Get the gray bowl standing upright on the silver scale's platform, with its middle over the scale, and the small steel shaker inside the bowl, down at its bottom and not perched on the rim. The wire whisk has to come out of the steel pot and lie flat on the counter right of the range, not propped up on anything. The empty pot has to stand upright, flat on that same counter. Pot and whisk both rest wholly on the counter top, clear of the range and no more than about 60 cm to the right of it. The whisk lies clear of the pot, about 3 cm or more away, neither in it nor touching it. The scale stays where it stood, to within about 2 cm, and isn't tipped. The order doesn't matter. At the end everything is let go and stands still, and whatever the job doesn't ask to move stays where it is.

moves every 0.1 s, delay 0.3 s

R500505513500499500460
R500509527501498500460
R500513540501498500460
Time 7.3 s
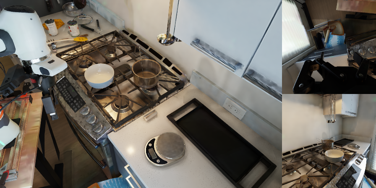C548 R429650355506596474465526590089e305570379

R500516549502498500469
R500515547502498499478
R500515546502498499488
R501516546503498499500
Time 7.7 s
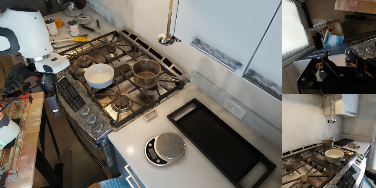C548 R428653363505597474462526589058e306570379

R501517548503498499500
R502517550503498499500
R502518550503498499500
R502517550503498499500
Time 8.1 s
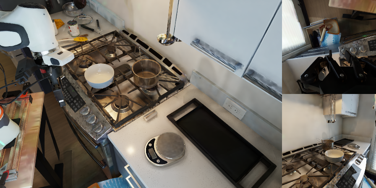C548 R428657376506597476459524588046e306570379

R502518550503498499500
R502518550503498499500
R502518550503498499500
R501517550
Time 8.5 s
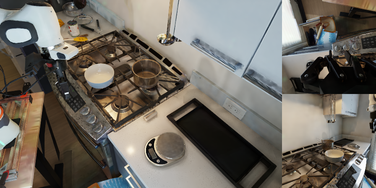C548 R427661389506597477457523587046e309569379

R501517551503499500500
R501517551503498500500
R503517551503498500500
R504516552503498500500
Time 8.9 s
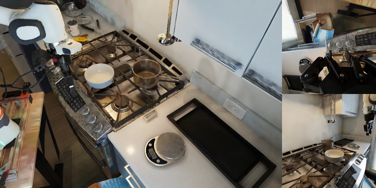C548 R427666403507597478454522586046e312568380

R505515552
R505514553503499500500
R505514554503499501500
R505515554503498501500
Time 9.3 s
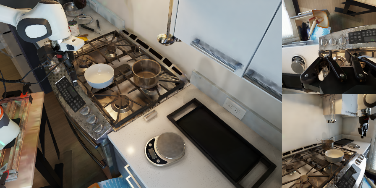C548 R426672418508598480451521584046e318567383

R505515554503498501500
R505516554503498501500
R504516554503499501500
R504515555503499501500
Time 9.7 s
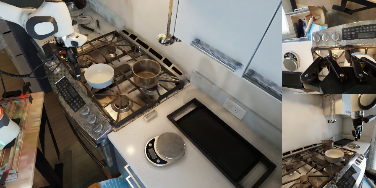C548 R426676430508598481448520583046e324566386

R504515555503499501500
R505515555503498501500
R505516555503498501500
R506516554503498500500
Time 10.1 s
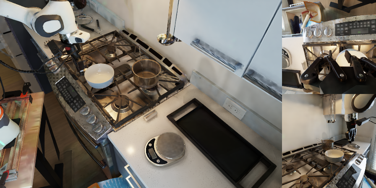C548 R425681444508598483446519582046e332566390

R506516553
R507516553502498500500
R507516553501498500500
R508516553501497500500
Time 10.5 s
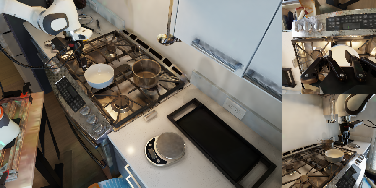C548 R424686460507599486443516581046e341568395

R508516553501497499500
R508515551
R507513546502498499500
R507510538
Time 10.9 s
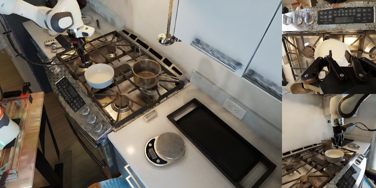C548 R424690472507599487441515579046e349570400

R507508532
R508506526
R507505523501499499500
R506504520
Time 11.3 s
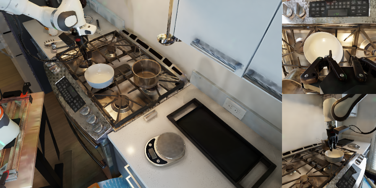C548 R424694484507599489438513578046e356573405

R505503518
R505502516
R504501513
R504501513
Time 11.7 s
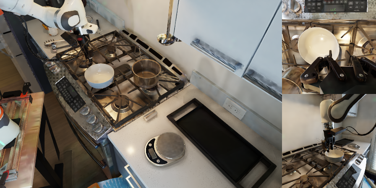C548 R425696489507599490437512577046e360576408

R504501513
R504500511
R504499508
R504498505
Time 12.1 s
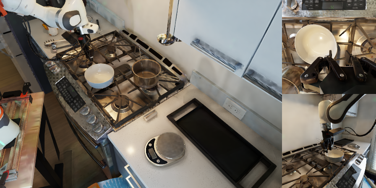C548 R425697492507599490437512577046e361577409

R503498504
R502498503
hold
hold
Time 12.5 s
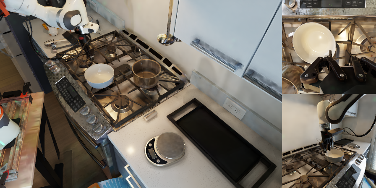C548 R425698494508599490437512577046e362578410

hold
hold
hold
hold
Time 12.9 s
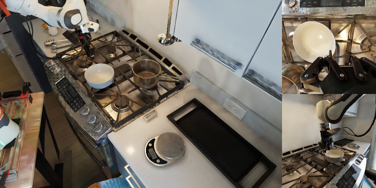C548 R426697495508599490438513577046e363578411

R500515497
R501529494
R501543492
R502552492
R502543493
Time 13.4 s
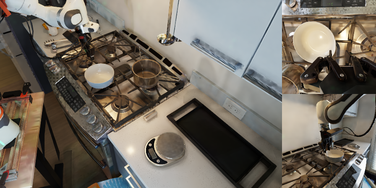C548 R426699494508599489438514577046e364579411

R502531495
R502519497
R502511498
R502509498
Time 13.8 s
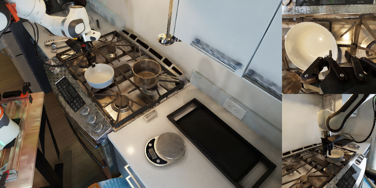C548 R426712492507599488438514577046e368582414

R501507498
R501507498
R501505498
R501504498
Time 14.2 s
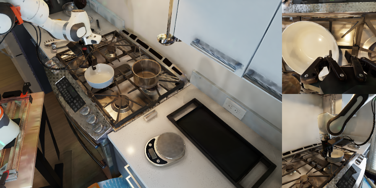C548 R426715492507599488438514577046e370584415

R501503498502499498460
R501502498502499498460
R500502497501499499460
R499500497501500499467
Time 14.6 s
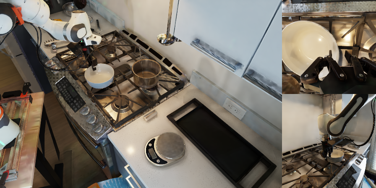C548 R426716492507599488438513577044e371584415

R499498497500500500477
R499497498500500500486
R499496498500500500495
R499496498500500500495
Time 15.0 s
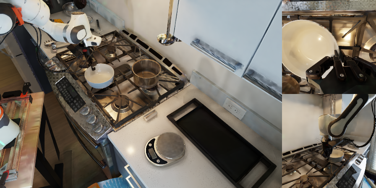C548 R427717492508599490437513577010e371584415

R499496499500500500495
R500496499
R500497500
hold
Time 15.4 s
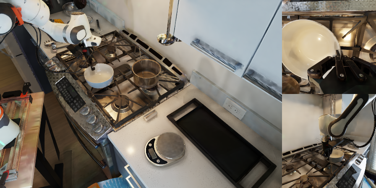C548 R426717492508599490437513577005e370584415

hold
R503487495
R507474490
R510464486
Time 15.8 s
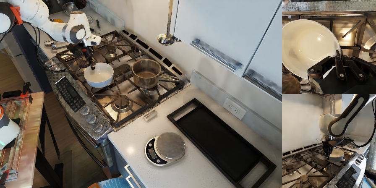C548 R427716492509599490438513577005e369583414

R510459484
R506469487
R501482491
R496494495
R495501497
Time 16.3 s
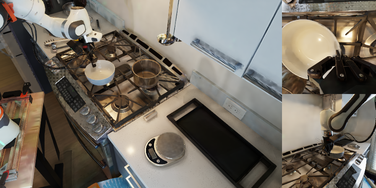C548 R430707489509599490439514578005e367580412

R495503498500499503495
R497502500
hold
hold
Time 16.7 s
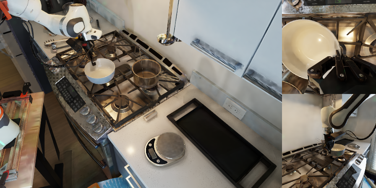C548 R430704487509599490438514577005e364578410

R501500502
R501500502
R501500502
R501500502
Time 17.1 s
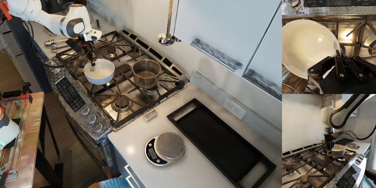C548 R430704487508599490438513577005e365578410

R502500502
R502500502
R502500501
R511501491500499500496
R520502480
R528502469
R533503463500498500496
R531503464
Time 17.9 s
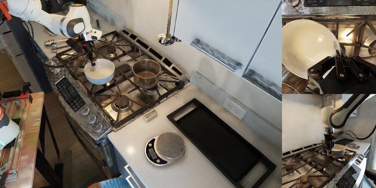C548 R431704486508599490437513577005e365578409

R530504465
R529504466501498498496
R530504466501497498496
R531505465501497498496
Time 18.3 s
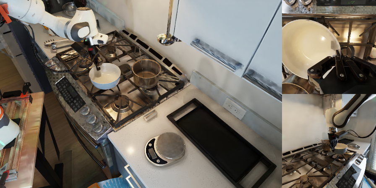C548 R440704476507599489436513576005e367578406

R531505463502497498496
R532506464502498498496
R532506464502498499496
R532507465502498499496
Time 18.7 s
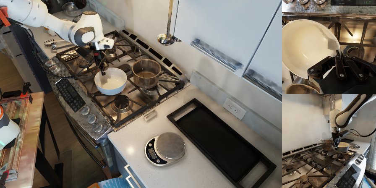C548 R449704465507599488435513575005e369578403

R533507466502497499496
R535506467502497498496
R536506468501497498496
R537506468501498498496
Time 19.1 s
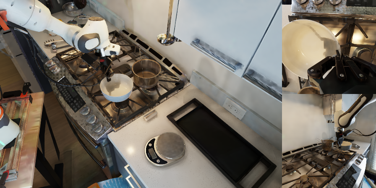C548 R458705453507599489434513574005e371579400

R538506469501498498496
R539506468502497498496
R539507468502497498496
R539507467502497498496
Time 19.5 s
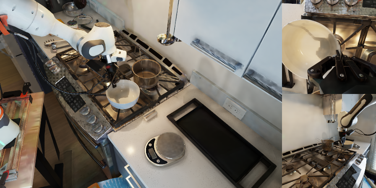C548 R468706441507599489432513572005e375580397

R539507467501498498496
R539507468501498498496
R540507468501498498496
R540507468501497498496
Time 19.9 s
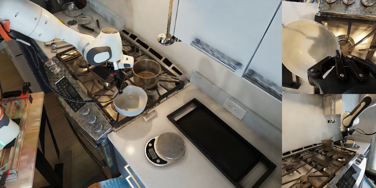C548 R477706431507599490431512571005e378582395

R540507467501497499496
R540507466
R540507466
R539506466500498499496
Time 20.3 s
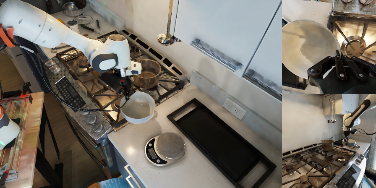C548 R487707421508599490430513570005e383585392

R539506466
R538506465499497499496
R538507465
R539507465
